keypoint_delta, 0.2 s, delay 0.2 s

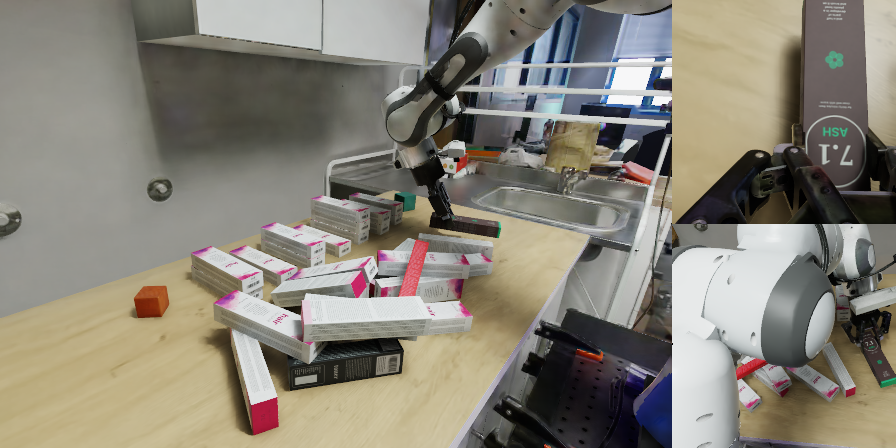R 298 311 863, 47 87 -17, -34 0 -94, 43. Camera 365, 1 35 94, 100 -2 0

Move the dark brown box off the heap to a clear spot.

R501502503487500463513500537
